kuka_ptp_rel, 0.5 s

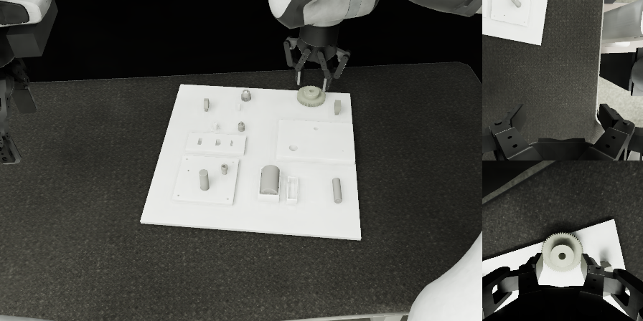R joints -4 42 10 -93 -9 134 -6, 685 -196 56, -1 0 -100, -49 -87 0, 47. L joints 1 -40 1 -154 0 111 46, 323 255 296, -4 -1 -100, -100 -1 4, 85. Camera -124 14 706, 67 -4 -74, -8 -100 -1

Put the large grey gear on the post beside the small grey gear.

R: PTP_REL {A1 0.16, A2 1.17, A3 -0.18, A4 0.12, A5 -0.21, A6 1.04, A7 0.16}
